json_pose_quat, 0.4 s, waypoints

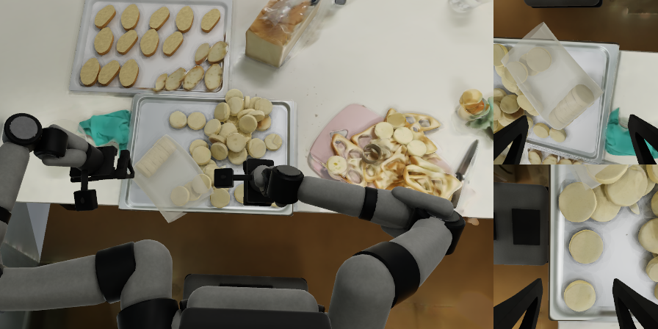R 325 0 118, 5 26 -96, 100 3 6, 60. L 333 319 187, -2 -27 -96, 0 96 -27, 89. Camera -2 17 1204, 34 -1 -94, 1 -100 1
{"right": {"position": [0.325, 0.000, 0.118], "rotation": [0.071, -0.689, -0.713, -0.112], "gripper": 0.060}, "left": {"position": [0.333, 0.319, 0.187], "rotation": [0.011, -0.004, -0.991, 0.137], "gripper": 0.089}}

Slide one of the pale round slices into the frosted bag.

{"right": {"position": [0.328, 0.104, 0.095], "rotation": [0.116, -0.666, -0.718, -0.169], "gripper": 0.062}, "left": {"position": [0.341, 0.338, 0.201], "rotation": [0.005, -0.008, -0.987, 0.158]}}
